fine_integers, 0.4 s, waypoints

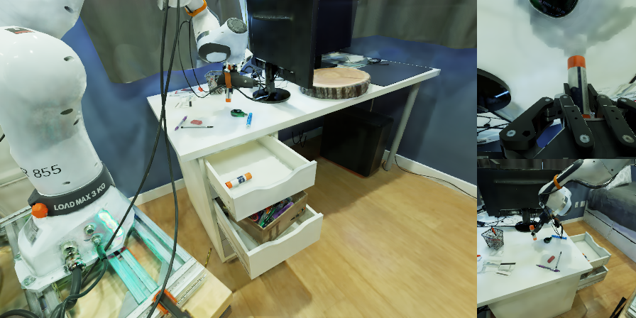R 712 281 85, 30 52 -80, -73 67 16, 27. Camera -33 -487 432, 58 59 -57, 66 -74 -9
71154,28050,8495,-9774,23908,5311,2671

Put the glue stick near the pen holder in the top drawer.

59255,14045,8986,-6117,29433,4951,0
